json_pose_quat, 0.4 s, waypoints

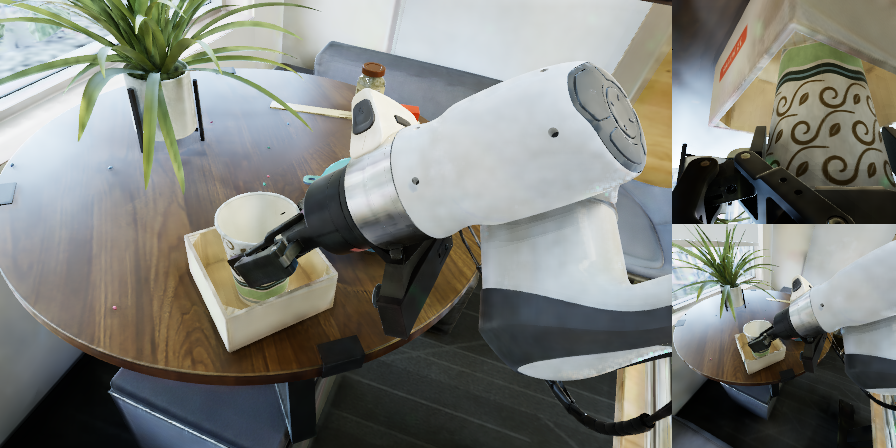R 633 254 81, 71 3 -71, -4 100 1, 82. Camera 422 517 419, 32 -67 -67, -85 -51 11
{"arm": {"position": [0.633, 0.254, 0.081], "rotation": [0.382, -0.016, 0.924, 0.011], "gripper": 0.082}}

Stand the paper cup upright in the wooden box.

{"arm": {"position": [0.633, 0.254, 0.078], "rotation": [0.384, -0.013, 0.923, 0.005]}}
